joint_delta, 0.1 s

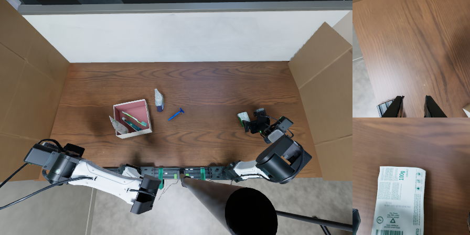R joints -46 95 40 -8 -37 -54, 300 -419 59, 68 15 -72, 27 -96 5, 88. L joints 69 54 65 -66 0 0, 79 470 267, 19 53 -83, 94 -33 0, 19. Camera 28 31 907, 32 0 -95, -1 -100 0

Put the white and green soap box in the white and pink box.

R521538482535524538501 L500500500500500500501
